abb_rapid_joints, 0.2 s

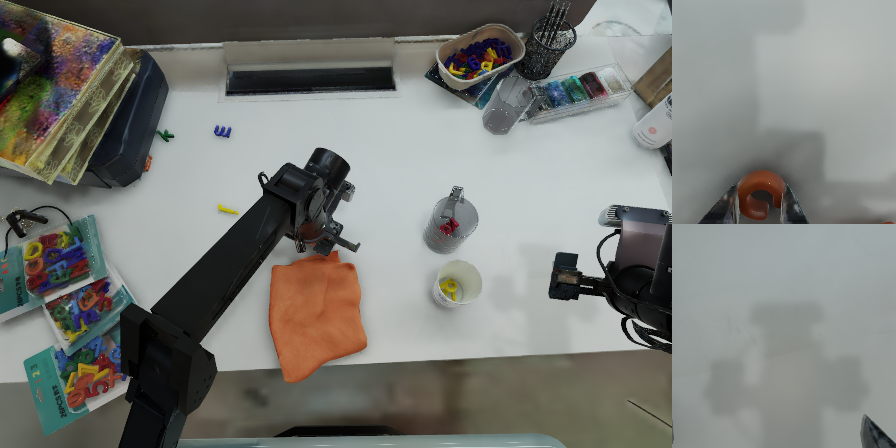R joints -11 70 64 -53 -1 -1, 298 -360 168, 49 -9 -87, -19 -98 0, 88. L joints -31 141 126 -67 -1 -1, 424 30 16, 9 -6 -99, -52 -85 0, 21. Camera 158 11 755, 37 -3 -93, -6 -100 0
T_ROB_R: MoveAbsJ [-11.3,69.6,64.3,-53.4,-1.1,-0.7], vmax, fine, tool0;
T_ROB_R: g_MoveTo 87.5;
T_ROB_L: MoveAbsJ [-30.8,141.3,126.0,-67.4,-1.2,-0.9], vmax, fine, tool0;
T_ROB_L: g_MoveTo 21.3;

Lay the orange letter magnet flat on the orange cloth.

T_ROB_R: g_MoveTo 87.3;
T_ROB_L: MoveAbsJ [-30.7,141.5,125.9,-67.6,-1.2,-0.9], vmax, fine, tool0;
T_ROB_L: g_MoveTo 17.1;
